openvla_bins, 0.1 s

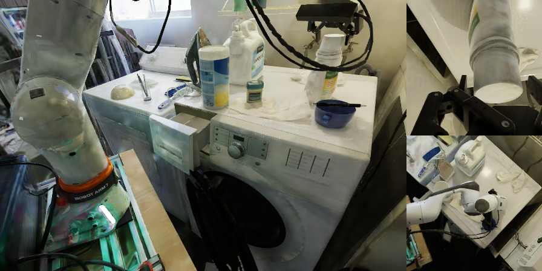R 433 -311 663, 43 52 74, -65 -40 65, 84. Camera 354, -8 -82 -57

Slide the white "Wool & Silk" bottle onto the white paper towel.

128 128 128 128 128 128 255
